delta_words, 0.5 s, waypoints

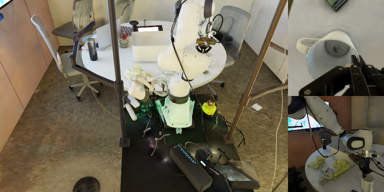R 487 883 1571, 7 100 -3, -96 7 27, 6. Camera 955, 0 64 76, 100 0 0

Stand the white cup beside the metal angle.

R up 4 away 1 tipaway 1 ccw 1 tipleft 2 close 6
